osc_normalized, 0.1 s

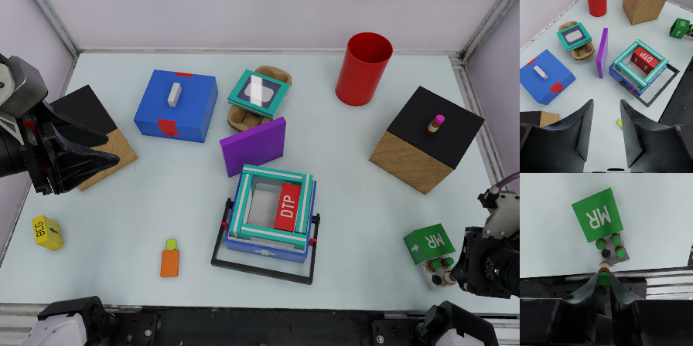R 110 -344 121, 45 -3 -89, -8 -100 0, 14. L 225 221 334, 54 -75 -38, -81 -59 0, 36. Camera 0 -2 707, 45 2 -89, 2 -100 -1

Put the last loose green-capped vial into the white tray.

[0.000, 0.000, 0.000, 0.000, 0.000, 0.000, 1.00, 0.000, 0.000, 0.000, 0.000, 0.000, 0.000, 0.19]
